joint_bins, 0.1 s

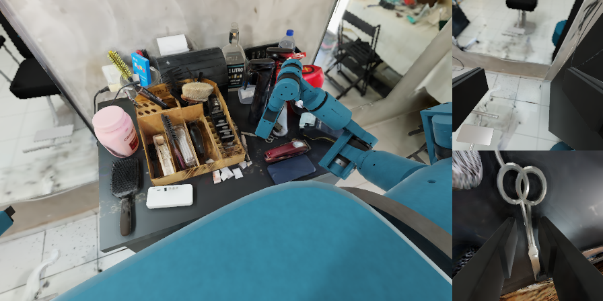R joints 133 -65 54 101 46 -112 6, 444 -428 18, 12 6 -99, -59 81 -2, 20. L joints -111 -38 165 -123 18 68 -87, 544 420 43, 77 -1 -64, -1 -100 1, 72. Torso joints 416. Base. Head -30 54. Camera 53 -31 650, 50 -31 -81, -50 -87 2

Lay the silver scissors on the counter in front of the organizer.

128 128 128 128 127 129 128 68 128 128 128 128 128 128 128 255 128 128 128 128 128 128
